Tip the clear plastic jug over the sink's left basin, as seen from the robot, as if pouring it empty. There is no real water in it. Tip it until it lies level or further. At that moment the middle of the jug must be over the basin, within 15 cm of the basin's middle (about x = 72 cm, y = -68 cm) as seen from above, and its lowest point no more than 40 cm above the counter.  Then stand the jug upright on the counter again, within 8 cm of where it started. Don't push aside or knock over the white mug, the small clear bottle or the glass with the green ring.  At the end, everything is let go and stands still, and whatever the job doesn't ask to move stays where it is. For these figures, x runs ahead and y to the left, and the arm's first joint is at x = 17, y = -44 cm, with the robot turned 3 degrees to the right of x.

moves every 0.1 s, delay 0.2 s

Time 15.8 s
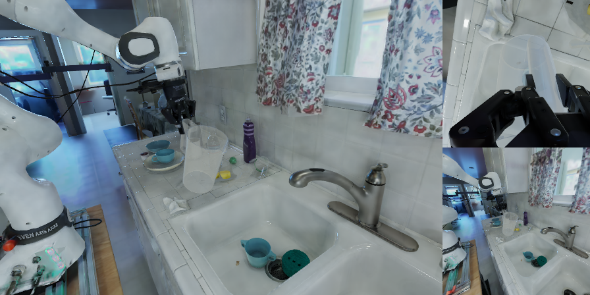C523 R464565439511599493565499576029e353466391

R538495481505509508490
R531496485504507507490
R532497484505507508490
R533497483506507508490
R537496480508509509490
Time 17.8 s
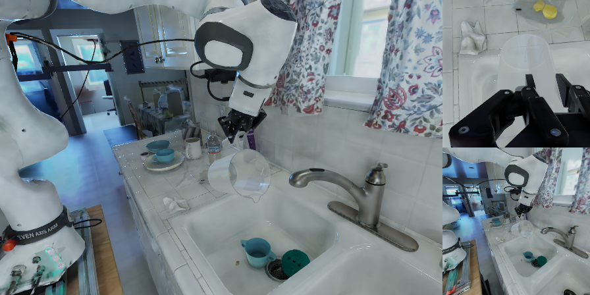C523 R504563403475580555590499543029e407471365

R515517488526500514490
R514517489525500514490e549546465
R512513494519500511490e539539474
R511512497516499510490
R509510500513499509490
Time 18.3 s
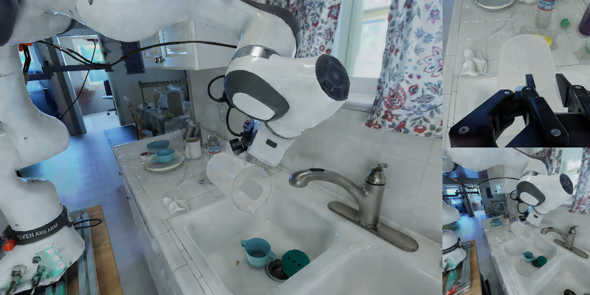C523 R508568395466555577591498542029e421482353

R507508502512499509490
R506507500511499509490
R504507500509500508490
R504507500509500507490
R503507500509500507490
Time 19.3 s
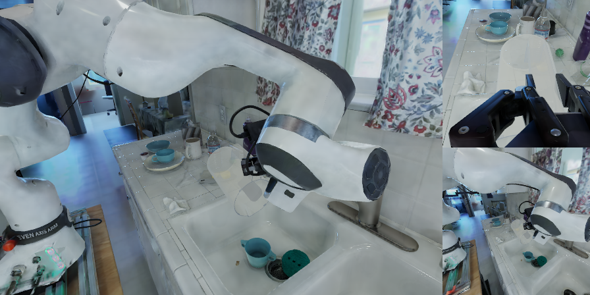C523 R511573391461532586591497542029e432497342

R499501507500499504490
R498502508500499504490
R499503508500500504490
R499503506500500504490
R500502504500500503490
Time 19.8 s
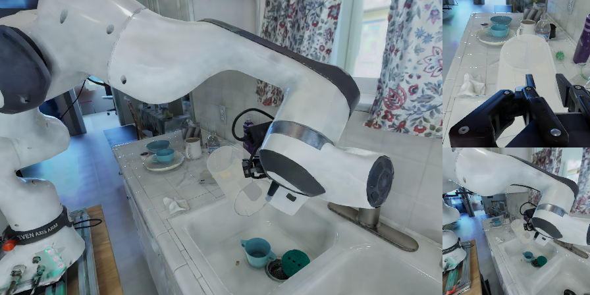C523 R512573392460530587590498543029e433499342

hold
hold
R501499499
hold
hold
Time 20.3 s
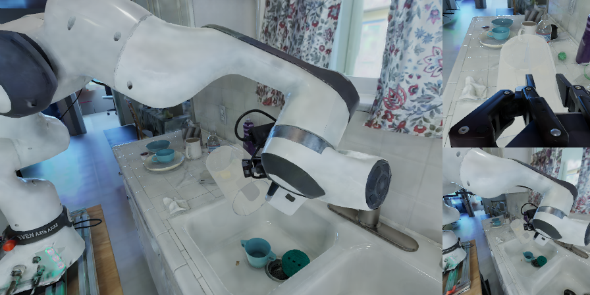C523 R512574393459529587590500543029e434500342

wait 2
R498497503495500498490
R496493506491500496490
R494488511484500492490
R491486515477501489490
R486486519471501487490
R480486520468501486490
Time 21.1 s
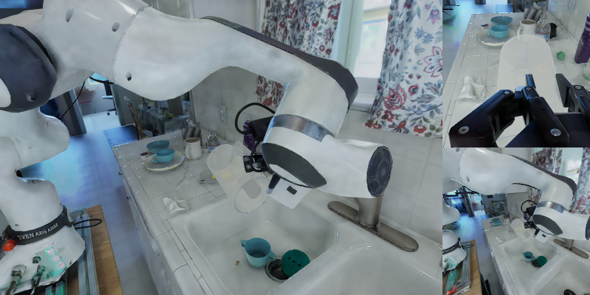C523 R513571394460533585590500543029e432497344

R477489520467501486490
R475492518467501485490
R475495515468501485490
R475497513469501485490
R476499512469499485490
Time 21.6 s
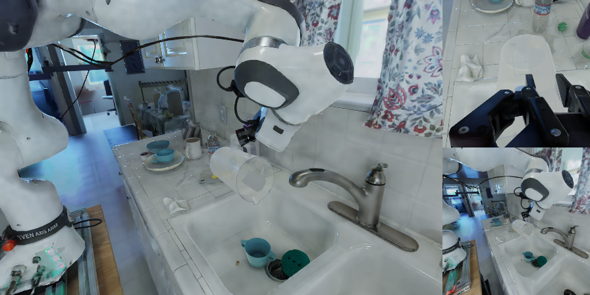C523 R511563404466563570590500543029e420480358

R478500511470498484490
R478502512471495483490
R477502512472493483490
R471504514473491483490
R467504517474490482490
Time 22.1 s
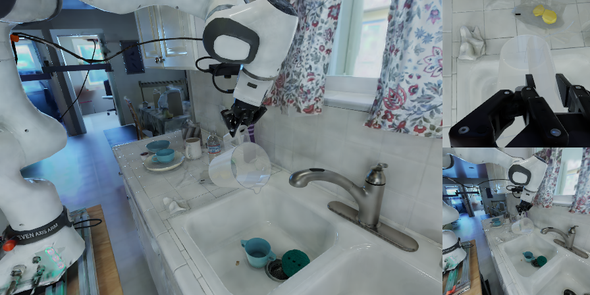C523 R504561414475586544588502547029e406469370

R473504509480492485490
R470504508483492486490
R468505506484491486490
R468506507485490485490
R465507510485489485490
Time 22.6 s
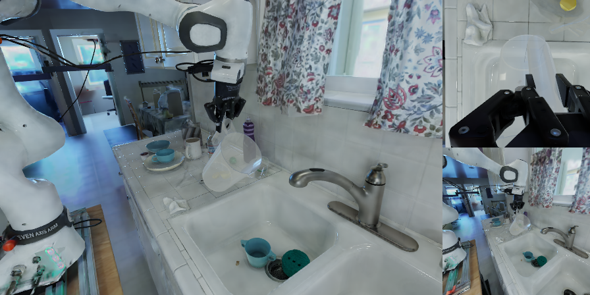C523 R493561425484597519582502556029e391465380

R462506511485489485490
R461506511485488484490
R471504503488491486490
R471504502489491486490e450500508
R471505502489490486490e450502506
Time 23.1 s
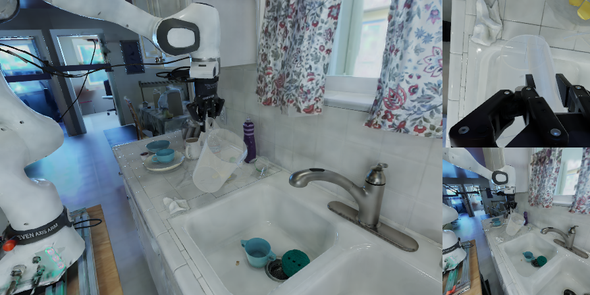C523 R480563434492599506576502565029e379463385

R468506507489489485490
R475504503491490487490
R473504504491490486490
R472504504492489486490
R469505507491488485490
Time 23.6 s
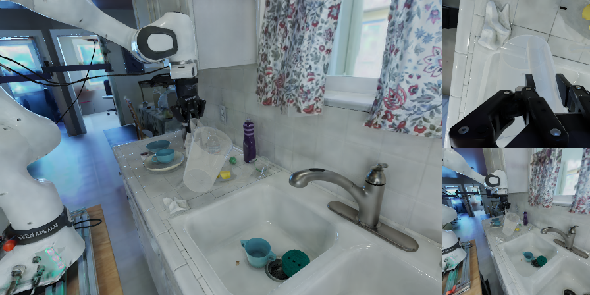C523 R467565441500600496569503572029e366464387

R476503503492490486490
R475503503493490486490
R474503503493489485490
R471505506493488485490
R478503503494490486490
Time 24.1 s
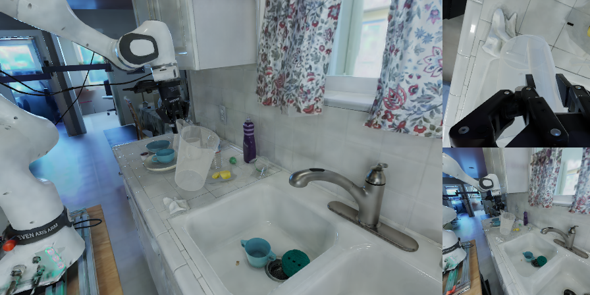C523 R454567448509599490561503579029e354465387

R477503503494489486490
R476503504495488486490
R472505507495487485490
R480503504496489487490
R478504505496489486490
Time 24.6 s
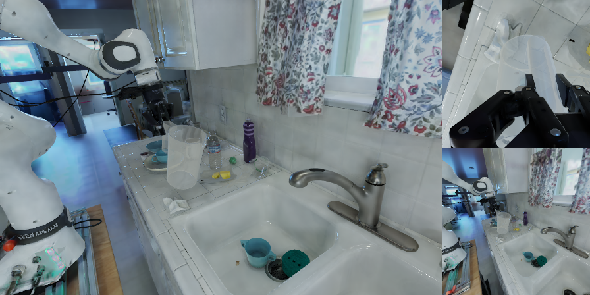C523 R441570454518597486552503585029e344468386

R477504506496488486490
R473506509496487485490
R481504506497489487490
R480504506498488486490
R480505506498487486490
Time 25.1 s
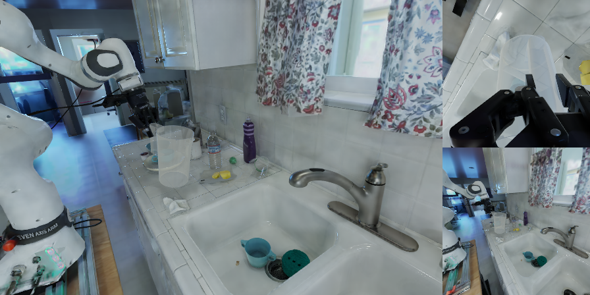C523 R426573460529594484541503591029e334472382

R475507509498486486490
R482505506498488487490
R482510506499487488490
R483514506500485488490
R480520507500484489490
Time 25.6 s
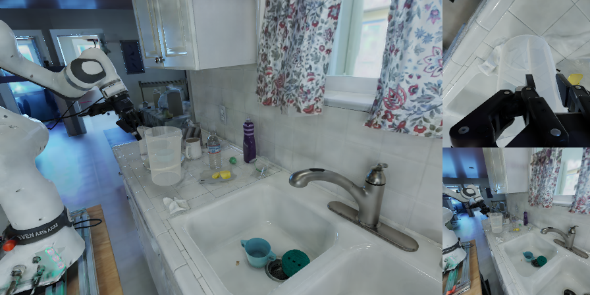C523 R413577465539591486530502595029e328475378

R487515504500487490490
R497521500500490492490
R507524498501492493490
R512528497501493494490
R513528497501494495490
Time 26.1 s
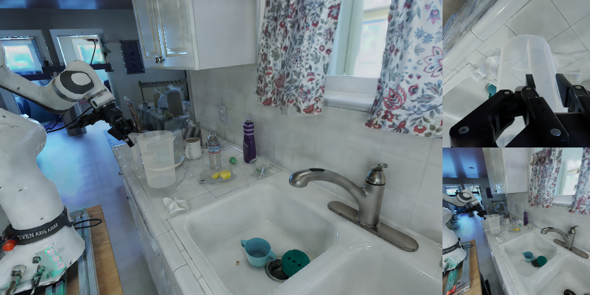C523 R404584467545589490519502598029e325477376

R513525498501495496490
R512521499501495497490
R511517501501496497490
R510514501501496497490
R510512501500496497490
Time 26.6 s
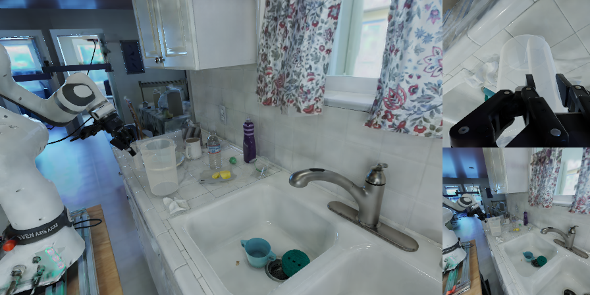C523 R405594466547588491517501599029e325477380

R510511501500496497490
R510511501500496497490
R510510501501496497490
R510507501501495497490
R510506500501495497490
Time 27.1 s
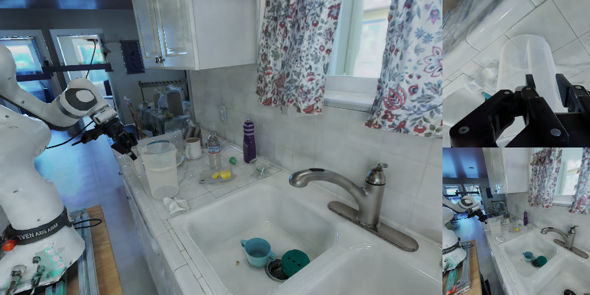C523 R405597466547588491517501598029e326477383

R510505500500495498490
R510504500500496498490
R510504500500496498490
R509504500500496498490
R508503499500496498490
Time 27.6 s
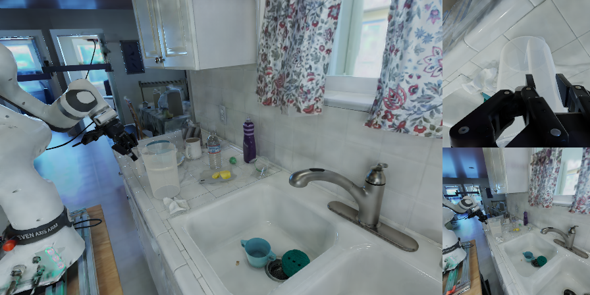C523 R406598466548588492517500599029e326477384

R507503498499496498490
R505502497499497499490
R503502496
R500500500500500500490
hold
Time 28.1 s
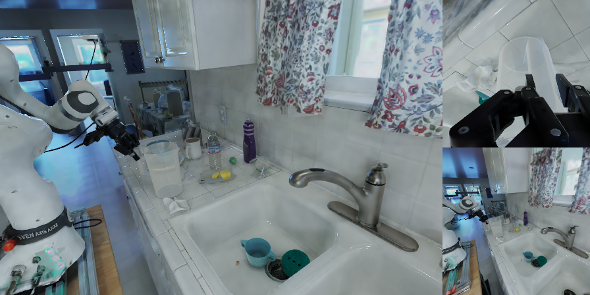C523 R407598467549587494514499599030e326477385

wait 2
R500500500500500500540
R500499500500500500540
R500499500500500500540
R499498501500500500540
R496490502500500500540
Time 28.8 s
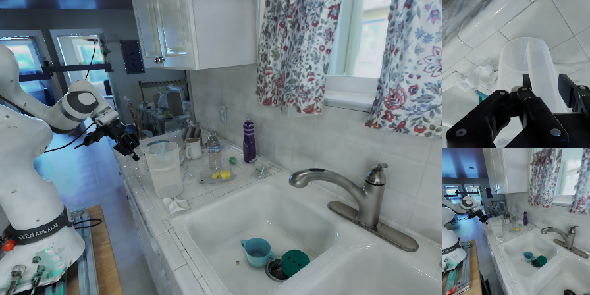C523 R407599467549587494514499599041e326477385

R492482502500500500533
R488466503500500500524
R484452502499500500515
R484441501499500499505
R485436501
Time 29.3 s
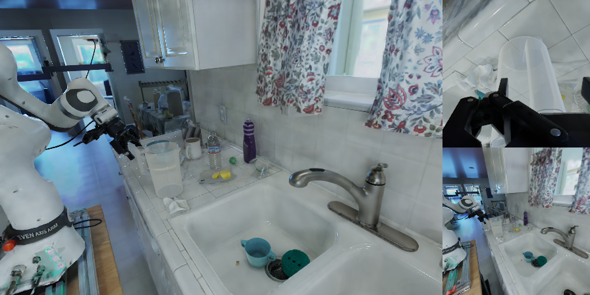C523 R406594468548588494514498599088e326477381

R488442499
R490450497
R492465496
R494477495
R494485494
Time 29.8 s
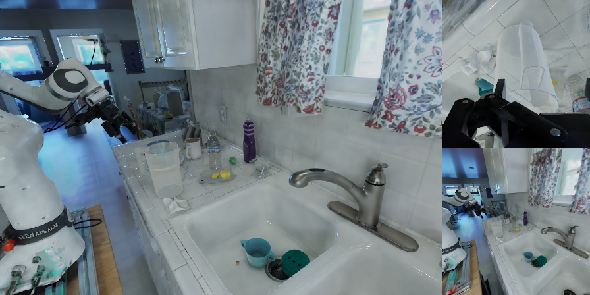C523 R403578469549587495514497599088e323478371

R494489494
R494490494
R494491496
R495494497
R497497498
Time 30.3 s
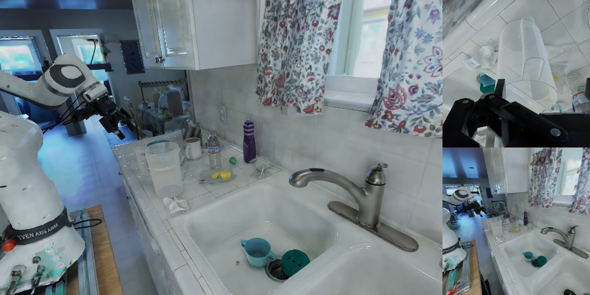C523 R403575468550587494514498599088e322479369

hold
hold
hold
R501502500
R501502500
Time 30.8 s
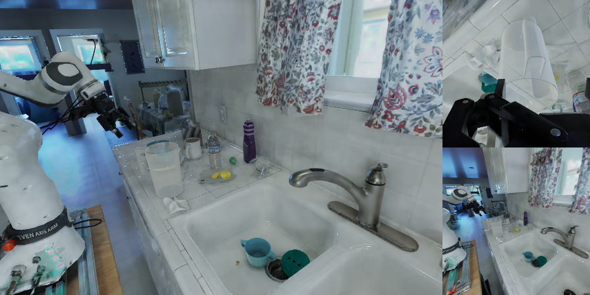C523 R401573468549587494514499599088e321480367

R501502500
R501502500
R501502500
R501502500
R501502500
R501502500
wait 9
